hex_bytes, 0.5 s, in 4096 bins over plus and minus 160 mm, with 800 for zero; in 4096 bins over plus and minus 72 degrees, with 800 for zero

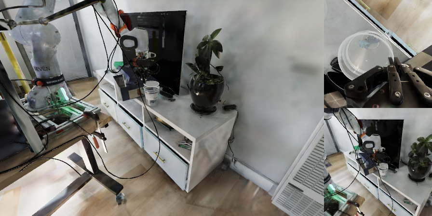R -130 393 1040, 0 100 0, -98 0 22, 7. Camera 772, 0 51 86, 100 0 0

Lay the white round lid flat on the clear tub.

82382187282A7FA7FEFE8
